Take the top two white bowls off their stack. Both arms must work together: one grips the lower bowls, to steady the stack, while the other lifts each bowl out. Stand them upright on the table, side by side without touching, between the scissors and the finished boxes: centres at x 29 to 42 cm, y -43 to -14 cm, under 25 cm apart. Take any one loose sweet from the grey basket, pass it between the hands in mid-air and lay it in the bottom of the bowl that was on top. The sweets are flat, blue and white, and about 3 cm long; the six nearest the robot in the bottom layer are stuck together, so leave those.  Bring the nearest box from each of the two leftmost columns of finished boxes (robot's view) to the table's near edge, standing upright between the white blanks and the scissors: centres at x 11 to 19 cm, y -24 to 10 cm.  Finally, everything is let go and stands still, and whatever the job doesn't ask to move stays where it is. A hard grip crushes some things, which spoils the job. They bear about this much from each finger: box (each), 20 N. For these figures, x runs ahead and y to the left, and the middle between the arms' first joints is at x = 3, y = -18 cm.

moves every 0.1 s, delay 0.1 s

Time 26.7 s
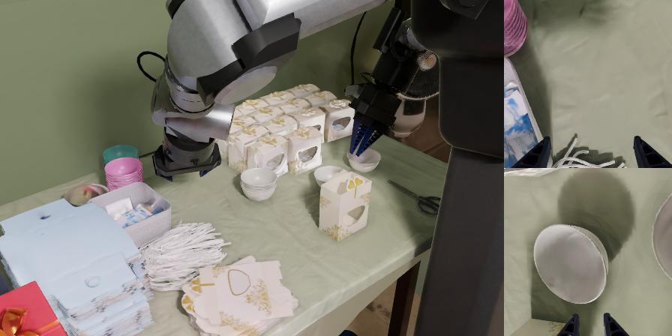C531 R560655530454586477580551532019e653572549 L469649492486577563596496527056e494548404

R500470502493505501500 L478500486490495498492
R499465500491506501500 L477502483488494497493
R499469502493505501500 L478500486490495497500
R499485502497503501500 L477503486488493497492
R499496501 L475507483485491496492
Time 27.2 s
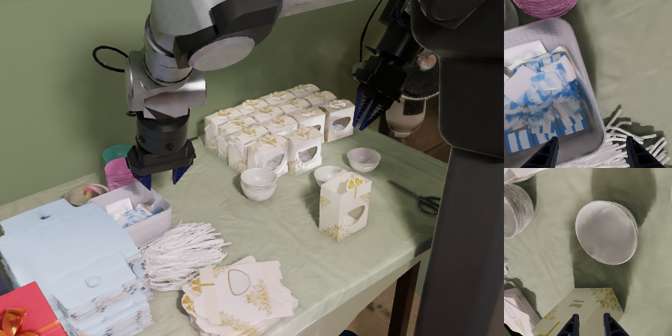C531 R560640530451582470581555518019e657567552 L457650485485588545592496539046e490542412

L477515487488493496493
L479522491491494498500
L486521493493495499500
L492518497496498499500
L496518498498499499500
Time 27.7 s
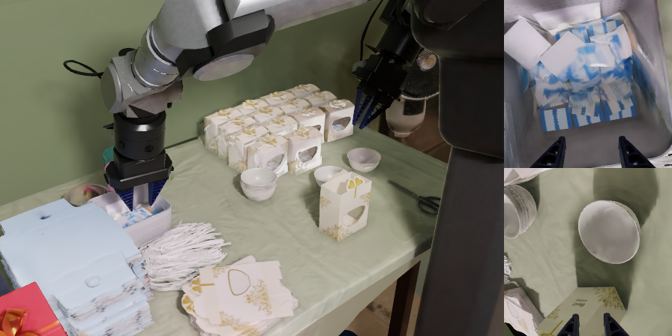C531 R560640530450582470581556517019e658567552 L448659479485595527587500549038e490549423

L498517499498498500500
L498514499
L500511500
L499508500499499499500
L500507499
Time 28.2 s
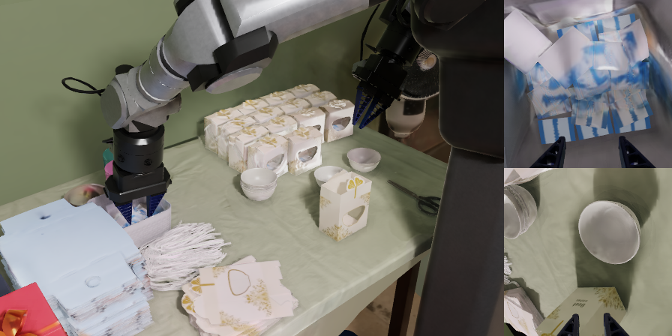C531 R560639530450582470581556517019e658567552 L446666479485596524586501551038e492556428

L500506500
L500505500
L501506500499500500500
L500506500
L501504501
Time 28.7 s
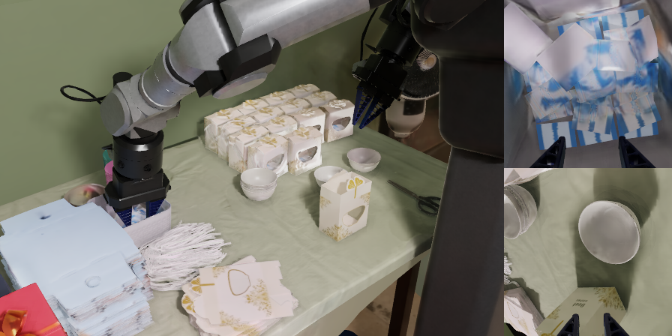C531 R560639530450582470581556517019e658567552 L446670479485596523586501551038e494559431

hold
hold
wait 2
L500502501
L500506501
L499508500
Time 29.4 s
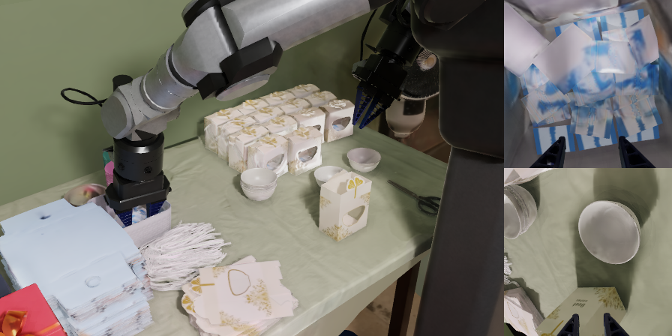C531 R560639530450582470581556517019e658567552 L446671479485596523586501551038e495560432

L499509499
L499509499
L499507499
L499504499
L499502499
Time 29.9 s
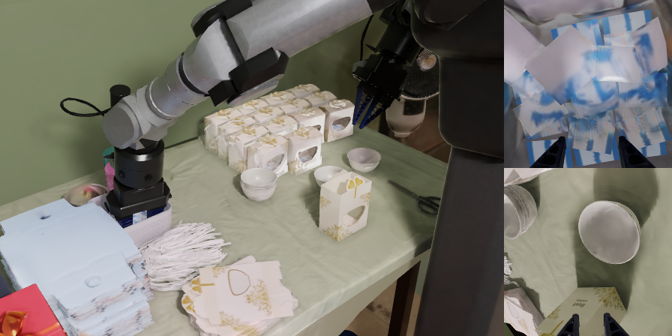C531 R560639530450582470581556517019e658567552 L445675480485596523586501551038e497564437

hold
L501501500499499499494
L501501500499499499494
L500501500500500500488
L500501499500500500488
